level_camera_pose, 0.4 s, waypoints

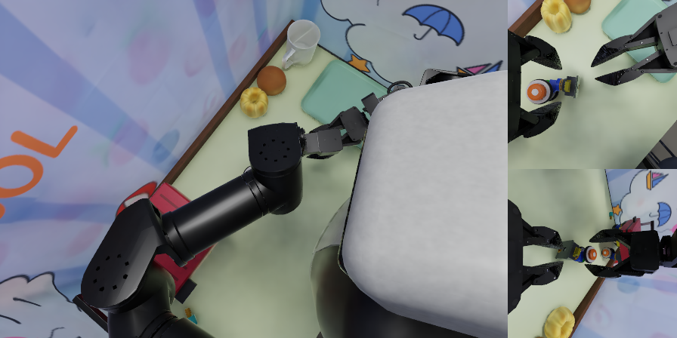R 148 764 211, -79 50 -35, -40 -1 92, 25. L 68 756 168, 13 99 4, 10 2 -99, 68. Camera 871, 0 98 21, 100 0 0
R537691303421550465460499592025 L517689292513599504510502401068

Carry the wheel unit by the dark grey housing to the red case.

R537691303422551465459500591025 L518689292503600499498499400068
